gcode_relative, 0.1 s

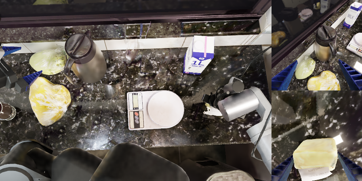R 452 -220 29, 23 1 -97, 2 -100 -1, 102. L 246 428 307, 78 -28 -56, -36 -93 -3, 103. Camera 141 8 1063, 21 10 -97, 43 -90 0

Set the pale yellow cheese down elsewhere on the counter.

T1 G91 G1 X0.2 Y-0.5 Z0.0 A0.0 B0.0 C0.0 S103.4
